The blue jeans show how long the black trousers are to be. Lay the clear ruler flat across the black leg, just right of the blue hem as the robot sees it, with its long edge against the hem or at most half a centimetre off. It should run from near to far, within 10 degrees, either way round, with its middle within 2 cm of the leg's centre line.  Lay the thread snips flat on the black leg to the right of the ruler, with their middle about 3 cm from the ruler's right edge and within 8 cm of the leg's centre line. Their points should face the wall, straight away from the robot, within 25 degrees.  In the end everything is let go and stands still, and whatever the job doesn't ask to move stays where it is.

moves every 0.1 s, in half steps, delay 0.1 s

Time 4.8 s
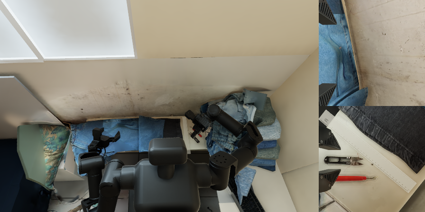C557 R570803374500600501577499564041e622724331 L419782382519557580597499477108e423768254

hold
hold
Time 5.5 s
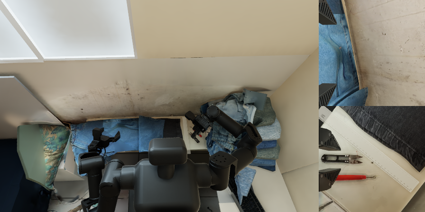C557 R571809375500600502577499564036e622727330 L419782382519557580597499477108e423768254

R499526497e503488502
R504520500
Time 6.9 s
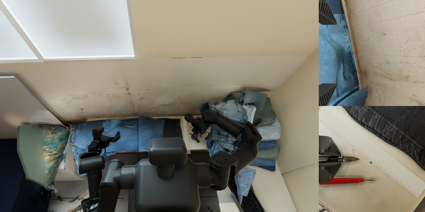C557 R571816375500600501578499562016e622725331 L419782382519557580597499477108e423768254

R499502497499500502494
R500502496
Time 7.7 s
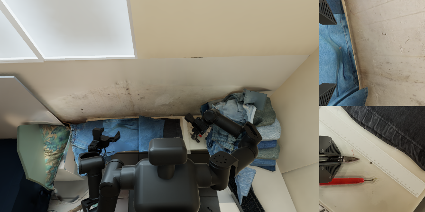C557 R570815373500600500578501562016e622724331 L419782382519557580597499477108e423768254

R464458515503518499490
R441478522503532499490
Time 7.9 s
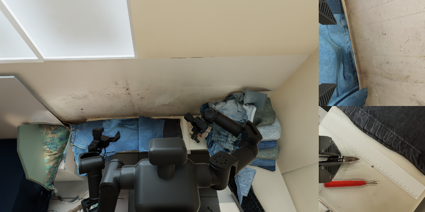C557 R568810375500600501582499558016e621724333 L419782382519557580597499477108e423768254

R453494510500522500490
R452496512502520501490
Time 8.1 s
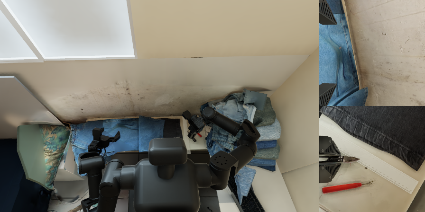C557 R562810375500600500587500550016e620724334 L419782382519557580597499477108e423768254

R440496516503530499490
R442498508502522501490
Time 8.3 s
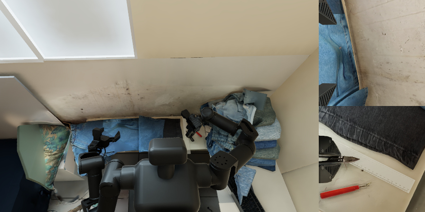C557 R559810377501600501590499543016e618725335 L419782382519557580597499477108e423768254

R442498506499522502490
R436498511500530500490
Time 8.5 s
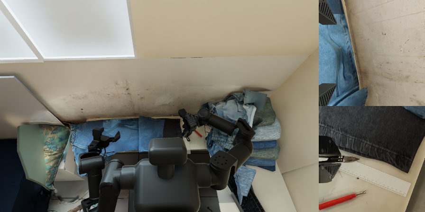C557 R552810378501600501595499532016e615727338 L419782382519557580597499477108e423768254

R442498508502522501490e476500523
R444498507501522503490e476498523
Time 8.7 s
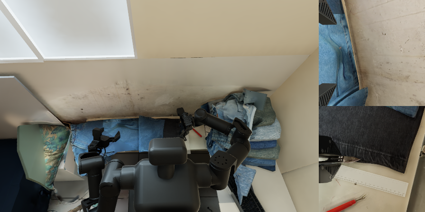C557 R547810378501600500597499525016e613728339 L419782382519557580597499477108e423768254

R441494514502526501490
R443494511502522501490
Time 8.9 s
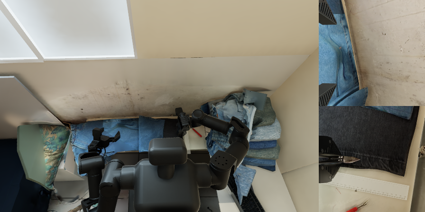C557 R540810380501600501599499513016e610728342 L419782382519557580597499477108e423768254

R452500508502518501490
R460502507502516501490e476496518
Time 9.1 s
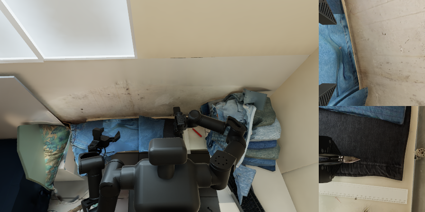C557 R536811380501600501600499506016e607730343 L419782382519557580597499477108e423768254

R462502507501514503490e480488520
R473498509502512501490
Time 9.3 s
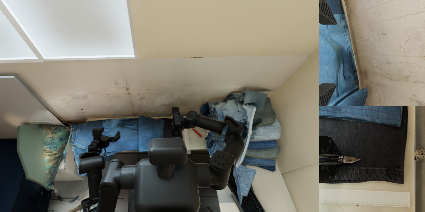C557 R532811380501600500600499501016e605730345 L419782382519557580597499477108e423768254

R483496508502506501490
R491502506
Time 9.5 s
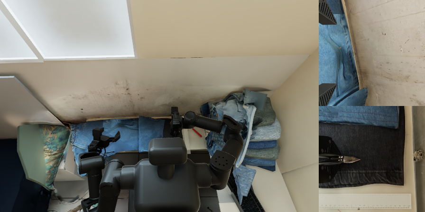C557 R530811380500600500600500498016e604729346 L419782382519557580597499477108e423768254

R497508505e495484511
R495512504e494480513
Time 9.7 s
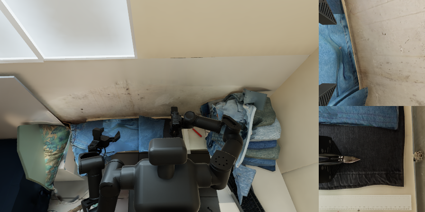C557 R530813380500600500600500498016e604728346 L419782382519557580597499477108e423768254

R500510507
R497508508
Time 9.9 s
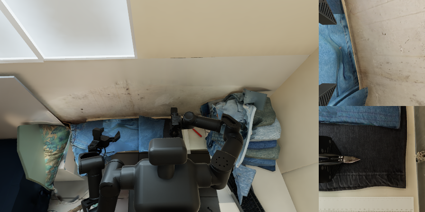C557 R530814380500600500600500498016e603727347 L419782382519557580597499477108e423768254

R497506508
R497502505502500501521
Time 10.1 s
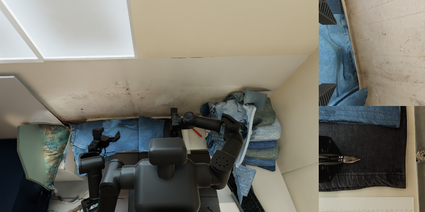C557 R530815380500600500600500498016e603728347 L419782382519557580597499477108e423768254

R497500505500500500521e497490505
R498498503500500500517e496490507
